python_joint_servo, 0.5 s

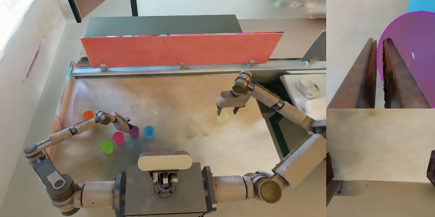R joints 24 38 -106 -71 -104 -126, 423 -371 402, 0 -1 -100, 3 -100 1, 84. L joints 20 44 -96 -89 49 13, 515 209 94, 14 -50 -86, -86 -48 14, 5. Camera -141 16 1335, 54 -3 -84, -4 -100 1
right.servo_j([0.417, 0.660, -1.856, -1.232, -1.816, -2.194])
right.gripper.move(0.084)
left.servo_j([0.357, 0.772, -1.683, -1.547, 0.857, 0.222])
left.gripper.move(0.005)

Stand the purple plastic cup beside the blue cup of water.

left.servo_j([0.373, 0.777, -1.671, -1.541, 0.848, 0.230])
left.gripper.move(0.026)
